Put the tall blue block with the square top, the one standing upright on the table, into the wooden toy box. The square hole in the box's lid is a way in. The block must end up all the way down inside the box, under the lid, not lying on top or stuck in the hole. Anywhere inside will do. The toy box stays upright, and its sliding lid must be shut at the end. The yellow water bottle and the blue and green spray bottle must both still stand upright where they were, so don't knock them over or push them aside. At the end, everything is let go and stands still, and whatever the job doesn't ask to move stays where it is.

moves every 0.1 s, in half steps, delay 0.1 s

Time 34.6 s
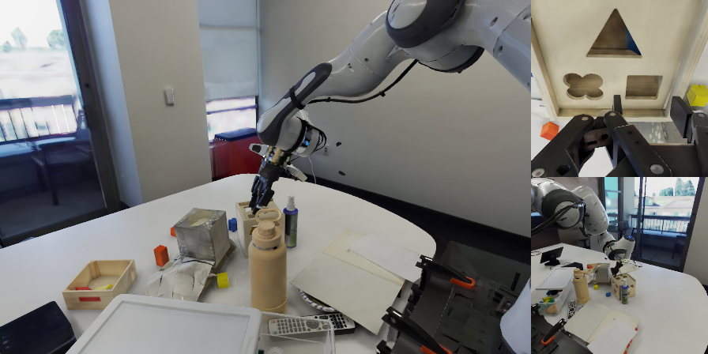C521 R485609465461591488529499404050e577484402

R498494502
R509450504
R520408507
R527368505
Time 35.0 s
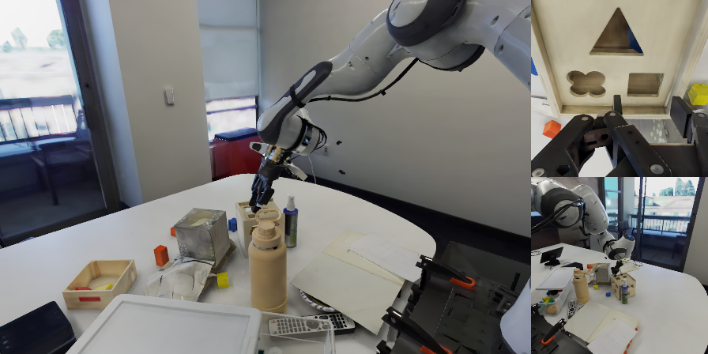C521 R486602468460591490528501404050e579479400

R535346500
R529382491
R519430484494498499500
R508476478492500499500
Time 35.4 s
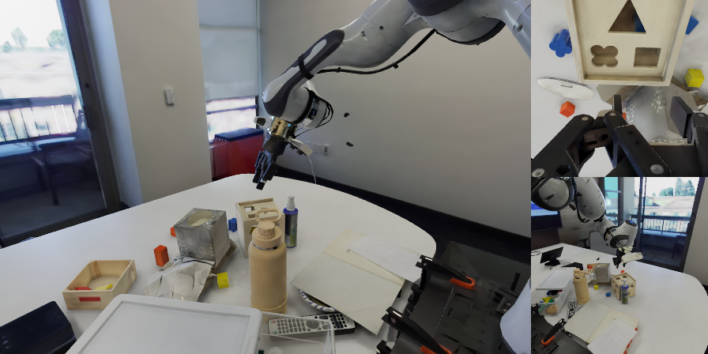C521 R490585470461592491528503404050e582471397

R500502478492500501500
R496508480492500501500
R494504489492500503500
R491498494494500503500
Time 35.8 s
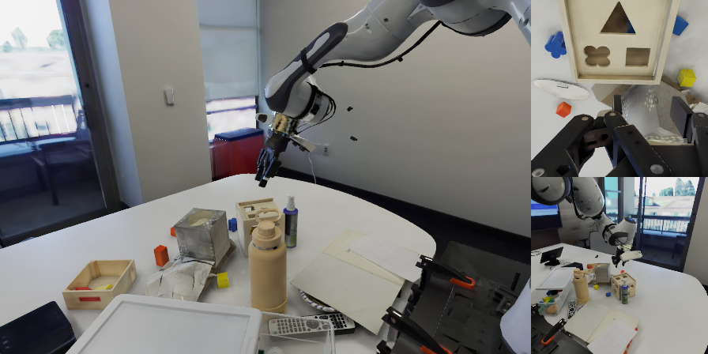C521 R490586467462592490528501404050e583468395

R491496498
R492496501
R494496503
R495496507
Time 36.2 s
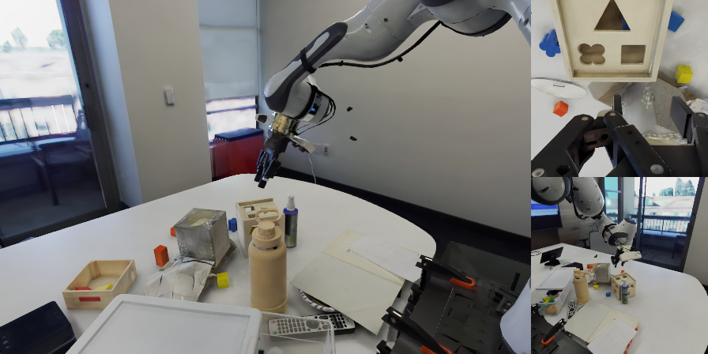C521 R490586466461591488527499404050e583468395

R497498507
R497500507
R497502505
R498504502
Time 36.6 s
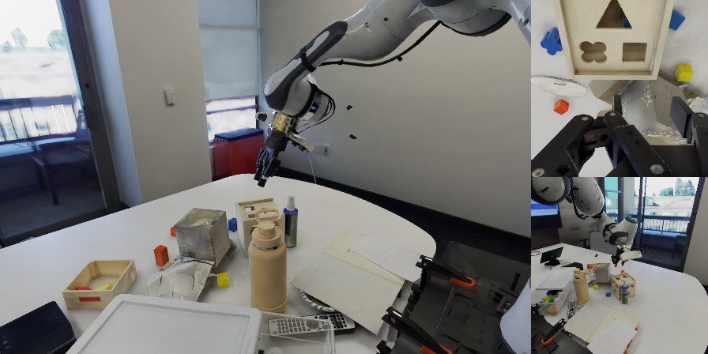C521 R490585467461591488528499404050e583469395

R498506502
R498506500
R498504502
hold
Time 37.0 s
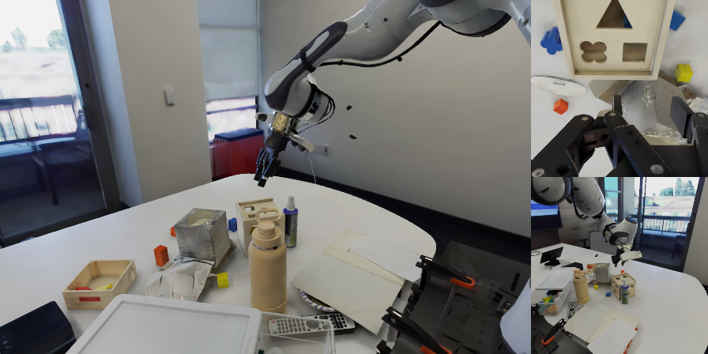C521 R490585467461591488528499404050e583469396

hold
hold
hold
hold
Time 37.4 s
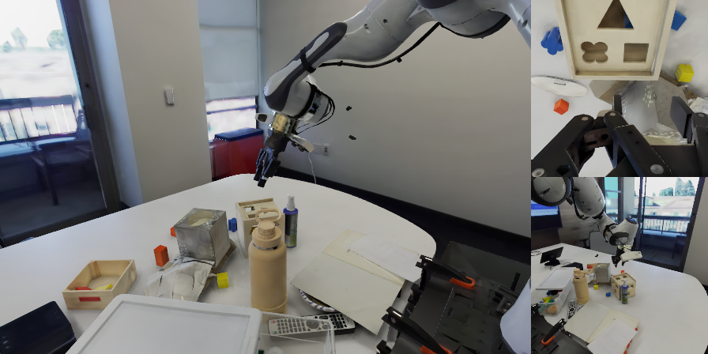C521 R489585467461591488528499404050e583469396

hold
hold
hold
hold
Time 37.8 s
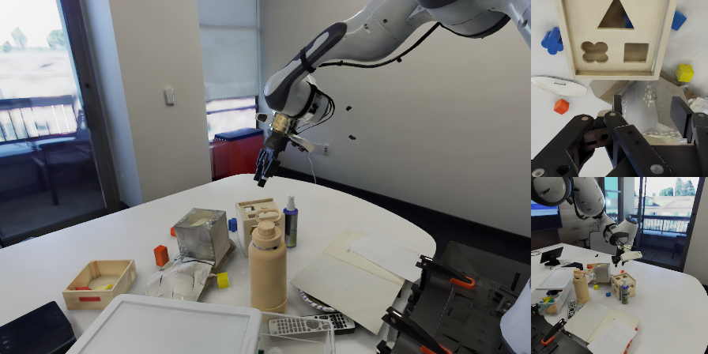C521 R489585467461591488528499404050e583469396

hold
hold
hold
hold
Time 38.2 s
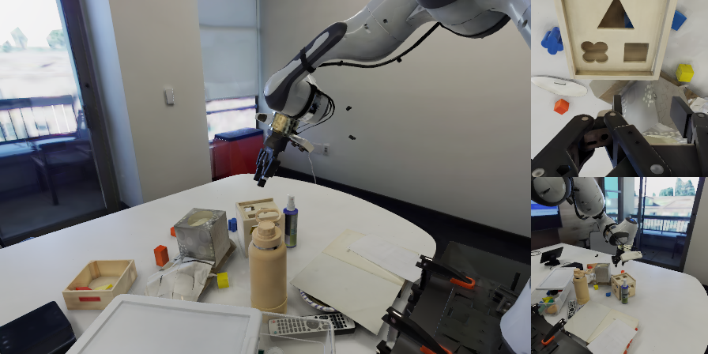C521 R489585467461591488528499404050e583469396

hold
hold
hold
hold
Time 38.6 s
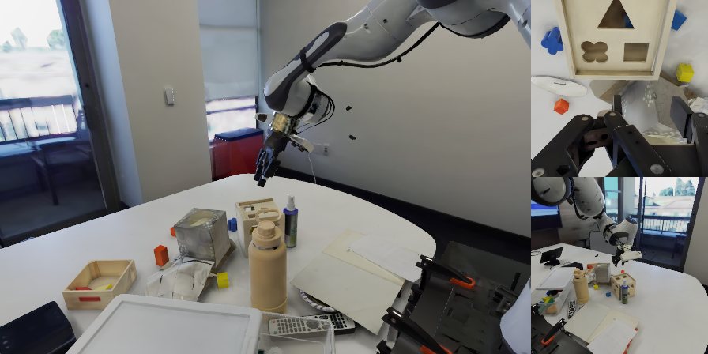C521 R489585467461591488528499404050e583469396

done
